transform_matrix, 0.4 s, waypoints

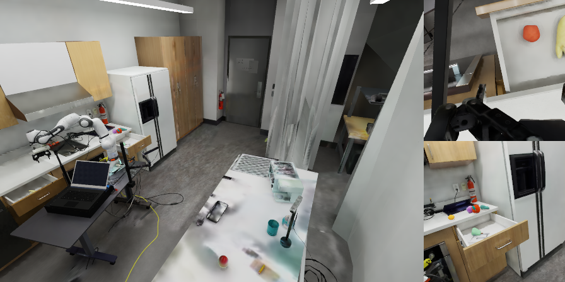R 496 402 364, -2 2 -100, 43 90 1, 87. Camera -1600 1720 1543, 19 -86 -48, -98 -21 0
matrix: -0.904 0.427 -0.024 0.496 0.427 0.904 0.017 0.402 0.029 0.005 -1.000 0.364; gripper: 0.087

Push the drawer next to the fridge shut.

matrix: -0.913 0.409 -0.003 0.469 0.409 0.913 0.003 0.221 0.004 0.001 -1.000 0.383; gripper: 0.088
